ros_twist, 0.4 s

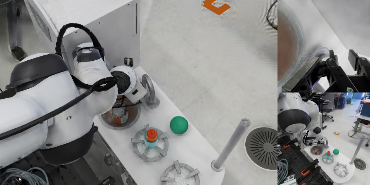R 659 261 64, 39 47 -79, 51 61 61, 32. Camera 290 -349 1124, 29 43 -86, 83 -56 0

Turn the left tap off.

twist: {linear: {x: -0.002, y: 0.002, z: 0.000}, angular: {x: -0.01, y: 0.01, z: 0.00}}
gripper: {position: 0.032}
